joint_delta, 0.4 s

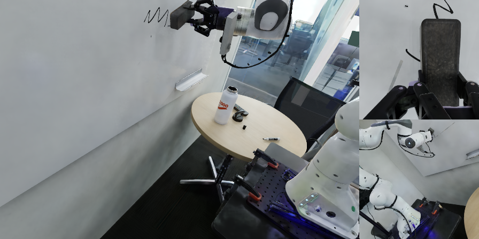R joints -27 -13 19 -136 127 137 -69, 638 5 585, 91 41 -10, -6 37 93, 42. Camera 165 678 685, 42 -71 -56, -77 -61 19

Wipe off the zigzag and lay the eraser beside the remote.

R517601531599560568423460
